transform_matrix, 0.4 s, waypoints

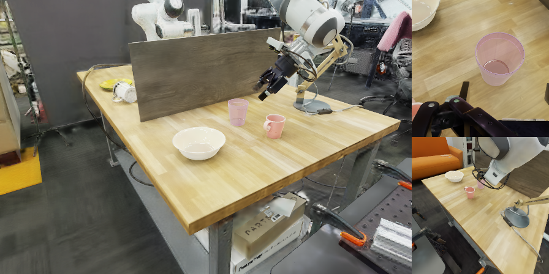R 632 -105 108, 37 60 -71, 85 -53 -1, 87. Camera 13 547 421, 72 -50 -48, -58 -82 -2
matrix: 0.380 0.847 0.371 0.632 0.598 -0.531 0.600 -0.105 0.705 -0.006 -0.709 0.108; gripper: 0.087

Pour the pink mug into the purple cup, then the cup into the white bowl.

matrix: 0.379 0.847 0.373 0.643 0.598 -0.531 0.600 -0.083 0.706 -0.004 -0.708 0.086; gripper: 0.088
